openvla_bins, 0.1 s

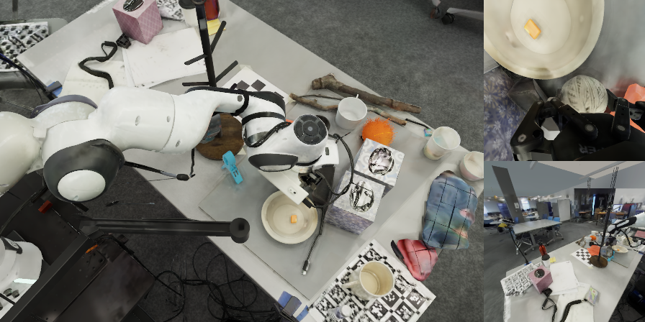R 161 43 1074, 6 32 95, -73 -64 26, 76. Camera 1018, -1 -45 -89

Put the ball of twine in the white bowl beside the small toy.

127 126 115 127 131 136 103
